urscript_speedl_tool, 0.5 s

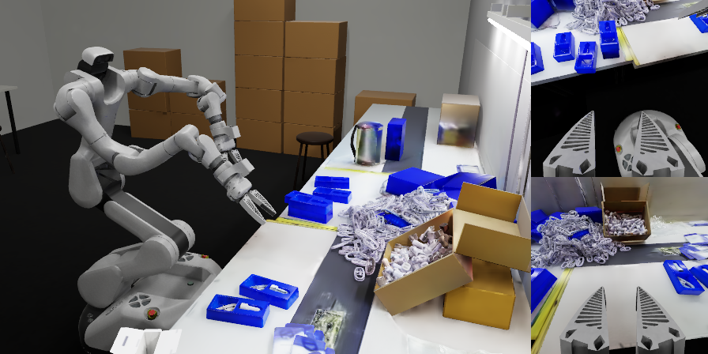R 5 710 1544, 69 65 -32, -43 1 -90, 70. L -131 715 1991, 34 91 -25, -60 0 -80, 98. Base. Camera 836, 0 34 94, 100 0 0

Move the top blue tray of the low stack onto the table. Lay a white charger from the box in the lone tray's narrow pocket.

speedl(in_tool([0.000, 0.000, 0.000, 0.00, 0.00, 0.00]), a=5) # right
rq_move(107) # right
speedl(in_tool([0.000, 0.000, 0.000, 0.00, 0.00, 0.00]), a=5) # left
rq_move(44) # left
set_base([0.046, -0.018, 0.020])
